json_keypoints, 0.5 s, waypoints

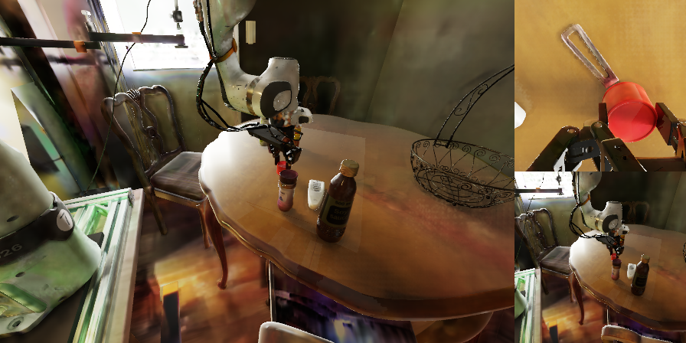R 574 227 36, 12 5 -99, -37 93 1, 50. Camera 257 -315 414, 31 78 -55, 93 -36 1
{"arm": {"points": [560.0, 220.8, 155.2, 586.8, 194.8, 36.0, 561.0, 259.4, 36.4]}}

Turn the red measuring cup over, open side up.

{"arm": {"points": [555.1, 219.0, 180.0, 575.3, 211.1, 61.1, 564.6, 238.5, 61.1]}}
